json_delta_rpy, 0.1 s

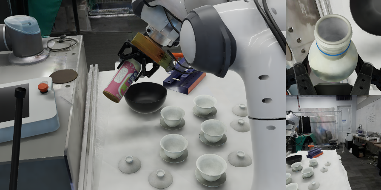R 685 325 203, 2 60 -80, -15 -79 -60, 67. Camera -253 203 732, 83 6 -55, 5 -100 -4

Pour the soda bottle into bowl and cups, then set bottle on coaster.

{"arm": {"position": {"x": -1.9, "y": 1.2, "z": -3.9}, "rotation": {"roll": 2.4, "pitch": 3.2, "yaw": 0.0}, "grip": 0.31}}
